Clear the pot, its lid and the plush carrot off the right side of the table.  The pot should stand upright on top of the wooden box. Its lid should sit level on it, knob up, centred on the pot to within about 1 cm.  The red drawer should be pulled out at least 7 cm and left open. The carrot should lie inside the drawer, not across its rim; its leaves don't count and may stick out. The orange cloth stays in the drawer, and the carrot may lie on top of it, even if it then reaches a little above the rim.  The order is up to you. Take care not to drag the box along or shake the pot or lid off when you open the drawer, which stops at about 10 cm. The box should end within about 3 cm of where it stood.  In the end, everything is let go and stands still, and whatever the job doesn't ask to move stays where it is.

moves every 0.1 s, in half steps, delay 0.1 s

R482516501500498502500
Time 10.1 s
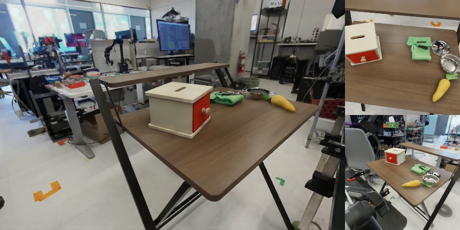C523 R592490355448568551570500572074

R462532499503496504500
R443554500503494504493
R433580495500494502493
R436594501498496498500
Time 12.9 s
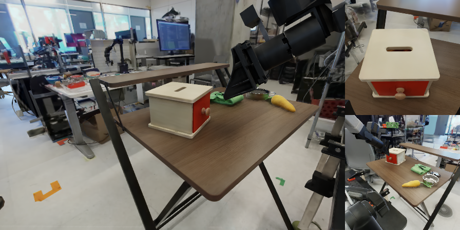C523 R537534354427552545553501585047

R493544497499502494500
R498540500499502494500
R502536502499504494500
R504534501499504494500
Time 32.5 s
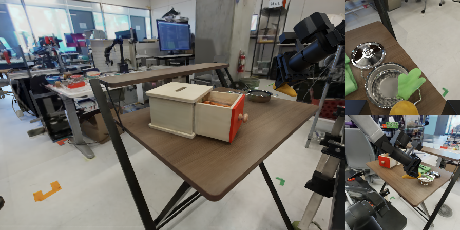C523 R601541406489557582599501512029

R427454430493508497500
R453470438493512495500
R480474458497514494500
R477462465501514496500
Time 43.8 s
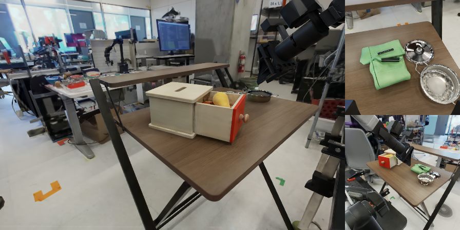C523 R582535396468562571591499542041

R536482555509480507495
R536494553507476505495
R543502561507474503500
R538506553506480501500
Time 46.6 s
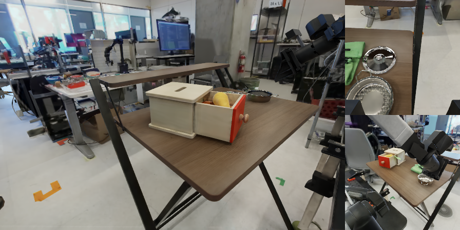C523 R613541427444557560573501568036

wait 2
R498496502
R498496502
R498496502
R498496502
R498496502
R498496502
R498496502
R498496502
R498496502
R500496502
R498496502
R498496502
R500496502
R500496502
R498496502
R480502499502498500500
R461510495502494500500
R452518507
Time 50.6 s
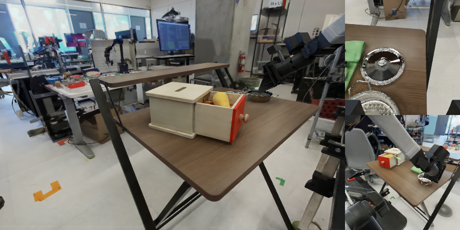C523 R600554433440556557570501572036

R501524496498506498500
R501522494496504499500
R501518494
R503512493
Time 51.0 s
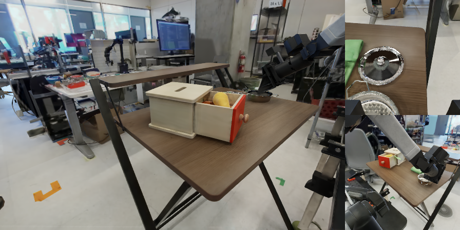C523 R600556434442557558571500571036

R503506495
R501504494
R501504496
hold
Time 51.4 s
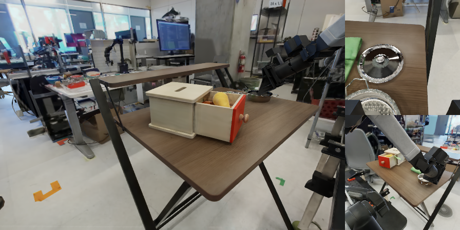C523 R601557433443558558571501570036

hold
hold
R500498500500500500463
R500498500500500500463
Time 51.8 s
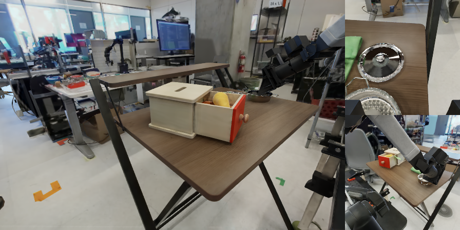C523 R601557433443558558571501570029

R500500500500500500476
R500500500500500500491
R500500500500500500491
R500500500500500500491
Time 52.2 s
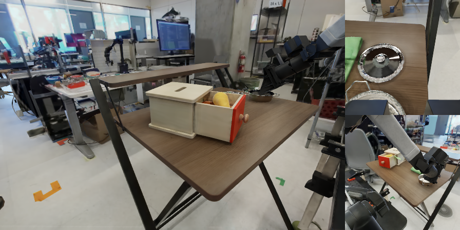C523 R600557433442558558571501570009

R502472500504500501491
R502444500508500503491
R499406496508500503491
R499368494506500501491
R477338479505502503491
R475356483507502503491
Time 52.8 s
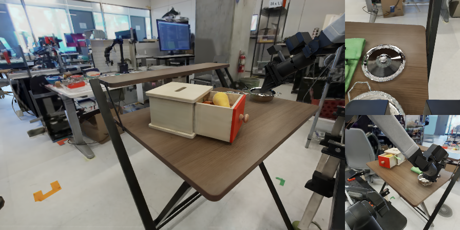C523 R601552431443558558572501570008

R457352468505504505491
R441368444501506504491
R430376419494508503491
R420376406494510503492
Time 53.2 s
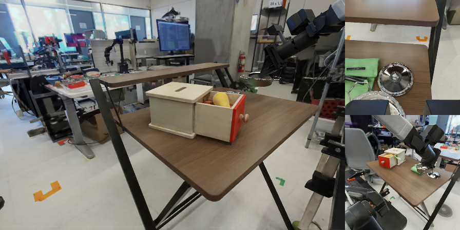C523 R594535427443557560572500569008

R417374403495510505492
R432390417495512505492
R447410429495514505492
R457426439492516503491
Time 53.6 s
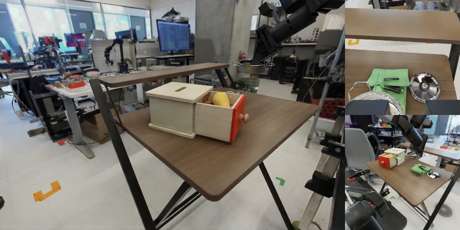C523 R577521413442557558572502569008

R476440457494516501492
R471434464496514503492
R457418466501514506492
R436402463505512509492
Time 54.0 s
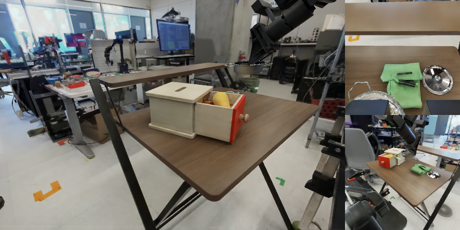C523 R571522405447563557576505565008

R443402470508510511492
R441412472505510509492
R444424474503512508492
R436428475501514508492
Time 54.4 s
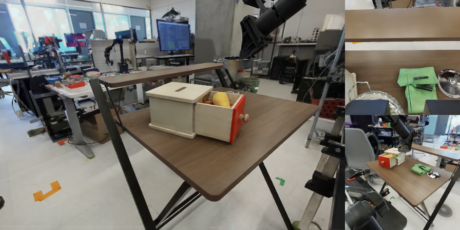C523 R560516398447562558577505564008

R449446483501512506492
R442472476497510505492
R441492472492510501492
R433496469492512499492
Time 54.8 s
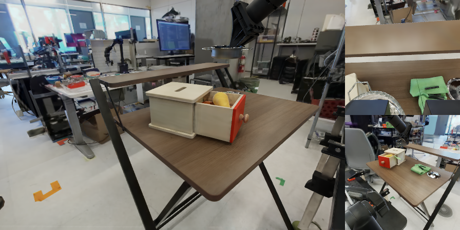C523 R549509394447559561579507562008

R446488475494510501492
R445482469496508503492
R445482467496510503492
R434484465496512503492
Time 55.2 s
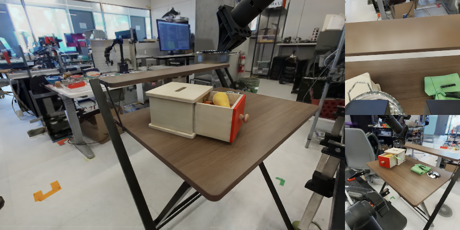C523 R538512389449561560580508560008

R450486475496510503492
R455494466496510503492
R465496467496510501492
R468494472496510503492
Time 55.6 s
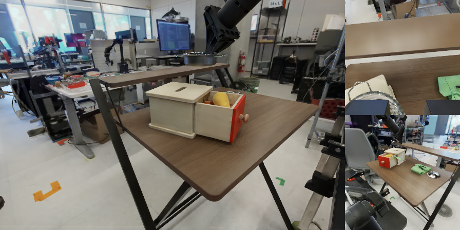C523 R529513383450562560581509558008

R471490478498510502492
R475488479499508504492
R480484485499506504492
R484482488499506504492
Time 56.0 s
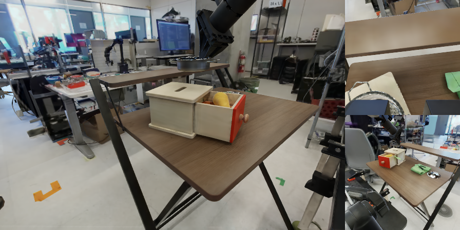C523 R524516379452563561583510555008

R487480492499506504492
R487480492501506504492
R486482490
R484482488
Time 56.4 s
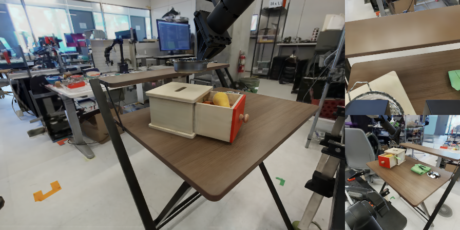C523 R522516377453563561584510554008

R486482490
R491480493
R496478499
R496476503
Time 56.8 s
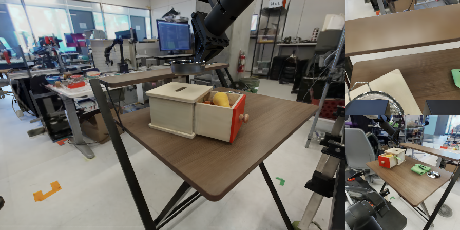C523 R520517376453563561584510554008

R496476503
R496476503
R498478500
R500486500
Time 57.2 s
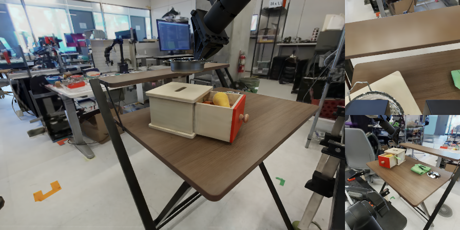C523 R520515376453562562584511553008

R502494498
R502496498
R500496498
R498494500
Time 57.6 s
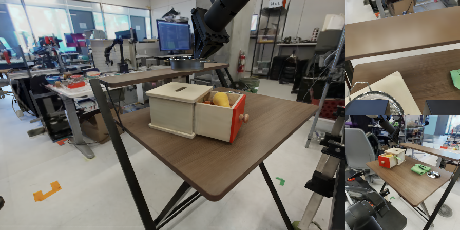C523 R520515376453563562584511553008

R498494500
R498494500
R498496500
R498496500
R498496500
R498496500
R498496500
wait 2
R497514505
R495532507
R492546511
R490558514
R492566513
R494570513
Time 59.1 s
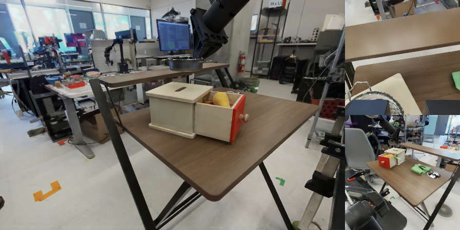C523 R519516377452561563584512553008

R495566511
R495560511
R495554511
R497548510
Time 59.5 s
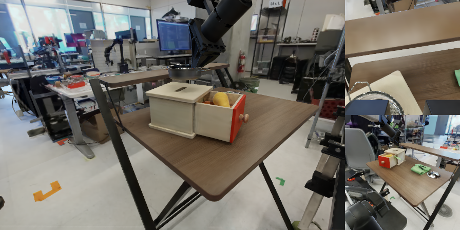C523 R518521377453562562584511553008

R499550508
R499554506
R501552504
R501546506
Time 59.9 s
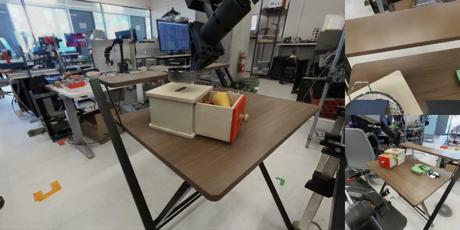C523 R518523377452561563584512553008

R501542506
R501538506
R501538504
R501538504
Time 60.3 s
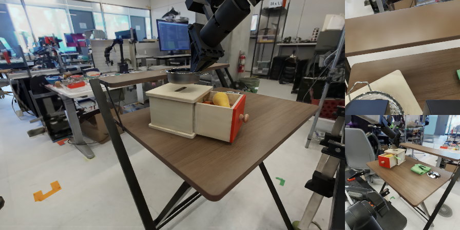C523 R518523377452561563584512553008

R503536504
R503526504
R501510504
R499496504
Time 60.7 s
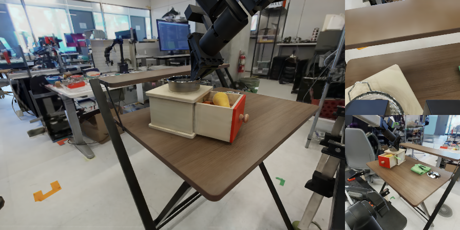C523 R518529377453563562584511553008

R501492504
R500494502
R502496502
R500496500
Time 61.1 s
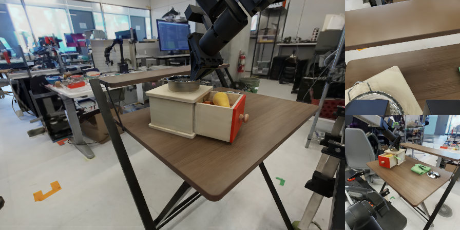C523 R518529378453562563584511553008

R500496498
R500496498
R500496498
R500496498
R500496498
R500496498
R500496498
R500496498
R500496498
R500496498
R500496498
R500496498
R500496498498500500522
R500496498498500500522
R500496500500500500520
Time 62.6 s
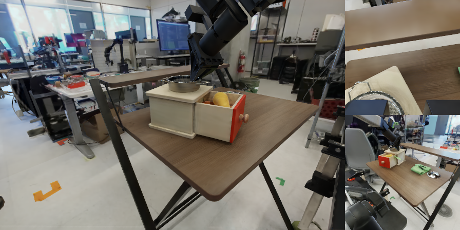C523 R518529378453562562584511553019

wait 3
R505472493500500502500
R508448487503500506500
R515414480
R524384470
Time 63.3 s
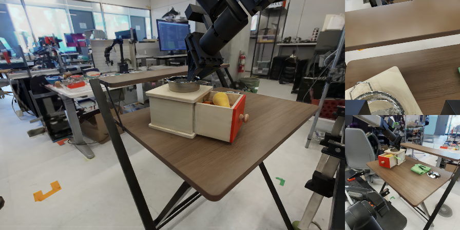C523 R518527378452562563584511553030

R550380495502500502500
R574392520504500497500
R582426539
R593462557501500492500
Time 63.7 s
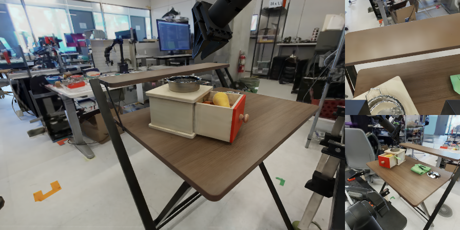C523 R522509378449557564583514554030

R596494563500500488500
R570516537498498486500
R557514530498496488500
R555502531501494492500
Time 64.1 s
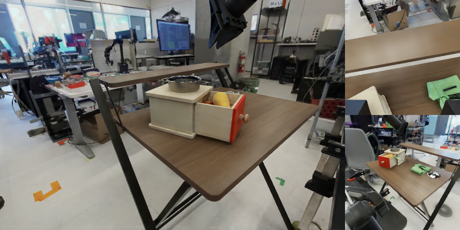C523 R535506390453558567586511550030

R562492540503494493500
R551488533503494495500
R557486544506496499500
R557488546508496499500
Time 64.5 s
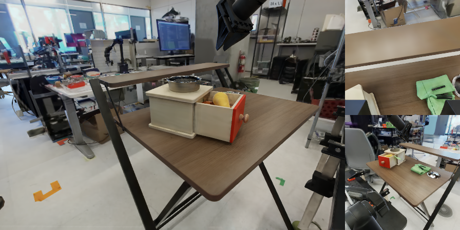C523 R543507395454560565585509552030

R560492552508494499500
R542488540508496501500
R543494544508496501500
R545502544510494501500
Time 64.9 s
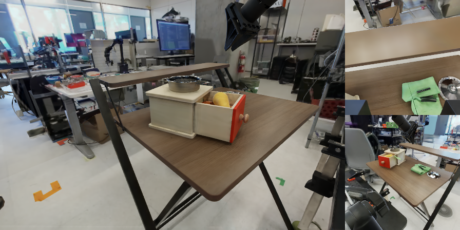C523 R552508403455560566585507551030

R552510551510494501500
R542504540508496501500
R543508544510496503500
R537516545512494502500
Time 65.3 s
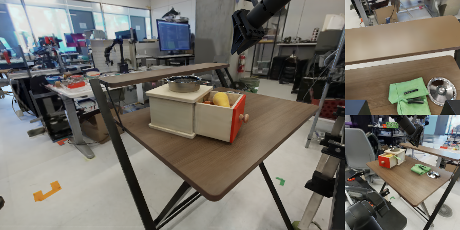C523 R560511410455560566585506552030

R541534547510494501500
R533524536508496501500
R532534540510496501504
R530552540508496499500
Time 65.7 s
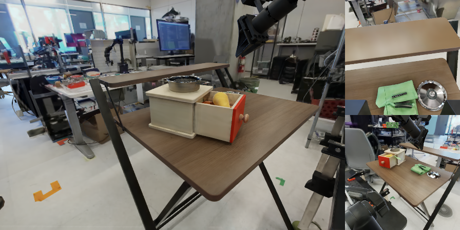C523 R566514416454558568585505552030

R534572544508496497500
R527566535506496497500
R529586534
R529600532501496494500
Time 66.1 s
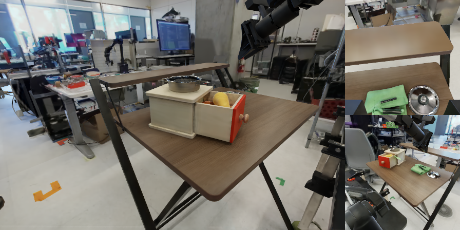C523 R571518422454554570585504553033

R529610536501496494500
R526596527499498494500
R525590523
R521578519501498496500
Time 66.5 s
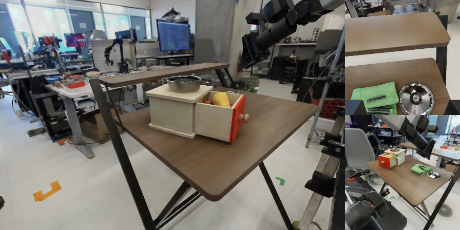C523 R575528426454555570585503553033

R517574520
R519576518
R520576513
R520572509499498496500
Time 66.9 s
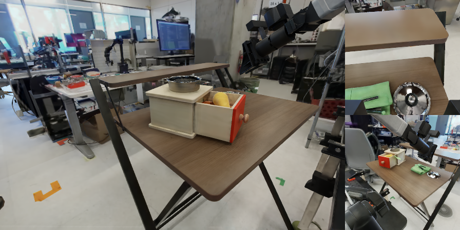C523 R577533430454553571584502554033

R517566506
R515562504
R513560504
R515562504
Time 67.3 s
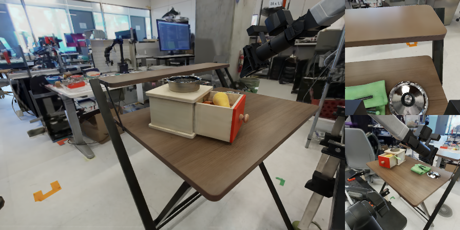C523 R578537431453552571584501554033

R516562502497500494500
R516560500497500494500
R514554498497500494500
R512550496495500495500
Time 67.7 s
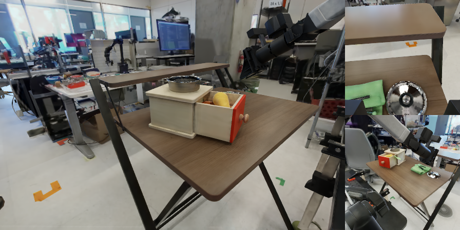C523 R579538432453551572584501554033

R512550496495500495500
R511550494495500495500
R511550494495500495500
R511546494495500495500
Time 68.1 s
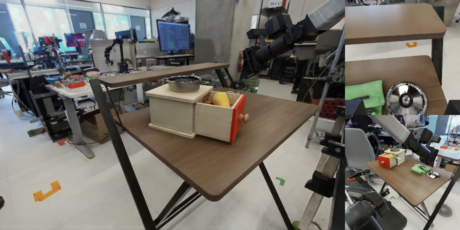C523 R579540432453551572584501554033

R509532495
R506510499
R501494504
R497488505
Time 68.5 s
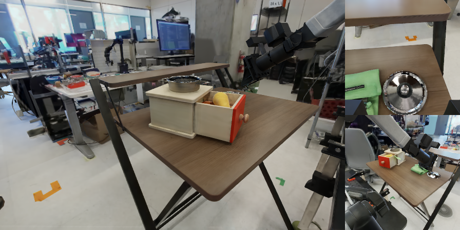C523 R581546431454555570584500554033

R498490502
R498490502
R498492500
R498492500
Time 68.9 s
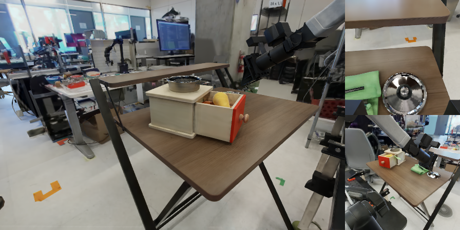C523 R580546431454554571584500554033

R500494500
R500494500
R500494500
R500494500
R498494500
R500494500
R500494500
R498494500
R498494500
R500494500
R487502524
R475510548
R463522566
R464548560494500499500
R477576536485500494500
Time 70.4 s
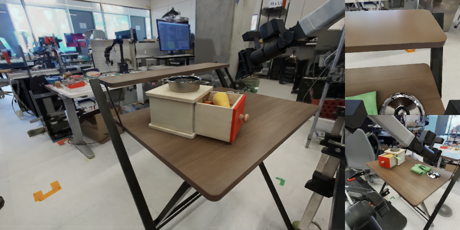C523 R576540441452547575584499554033

R486586516480500491500
R494586501480500491500
R497578492483502492500
R499572490485502494500
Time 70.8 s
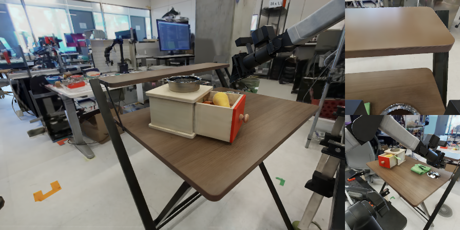C523 R573545447453548574584499554033

R499568492487500496500
R499562492489500495500
R498558488489500495500
R500554488492502497500
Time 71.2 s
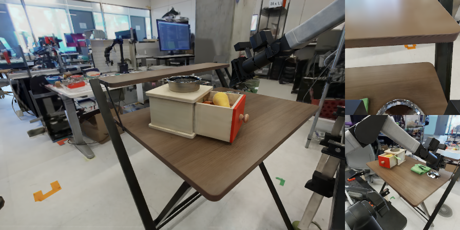C523 R573550446453550573584499554033

R500552488492502497500
R500554486492500497500
R502556484492500497500
R502556484492500497500
R500554486492500497500
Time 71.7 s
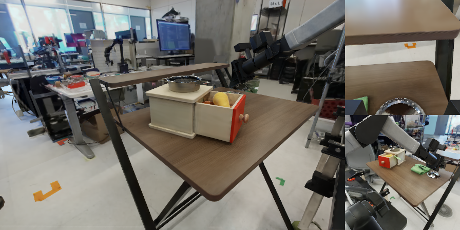C523 R573551446453551572584500554033

R499544490494502499500
R499544490494502499500
R499544490494502499500
R499544490494500499500
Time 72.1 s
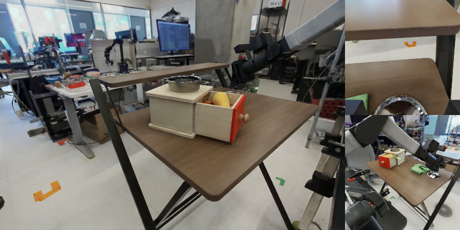C523 R573552445454552572584500554033

R499542490493500497500
R501538492493500497500
R501524494
R502506498
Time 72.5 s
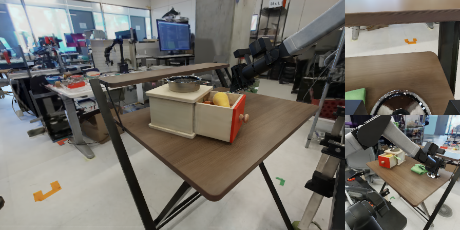C523 R574557445454554571584500554033

R500496500
R500496500
R500496500
R500496498
R500496500
R500496500
R500496500
hold
R500496500
R500496500
R500496500
R500496500
R500496500
R500496500
hold
R500496500500500500466
R500496500500500500466
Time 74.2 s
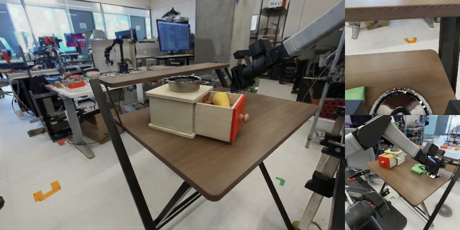C523 R574558445454554571584500554027

R500498498500500500479
R500498500500500500485
R500496500500500500485
R500498500500500500485
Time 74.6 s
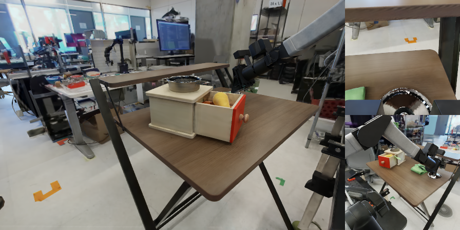C523 R574558445454554571584500554015

R506472499502500502490
R510444499505500503490
R518408497
R518374499
R517340504509500505490
R515322504511500505490
